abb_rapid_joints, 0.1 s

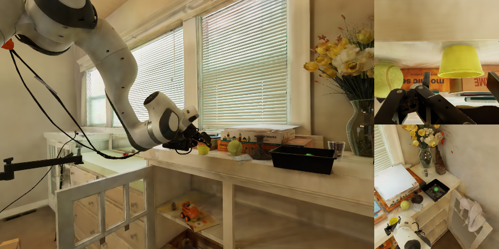R joints 30 34 -23 -115 -12 204 23, 768 154 43, 81 12 -57, -14 99 0, 76. Camera 197 -453 164, 62 78 -3, 78 -62 -2
MoveAbsJ [30.2,34.1,-23.3,-115.3,-11.6,203.8,23.3], vmax, fine, tool0;
g_MoveTo 76.5;

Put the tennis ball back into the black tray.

MoveAbsJ [12.2,24.0,-6.0,-114.2,-21.5,187.4,22.0], vmax, fine, tool0;
g_MoveTo 76.1;
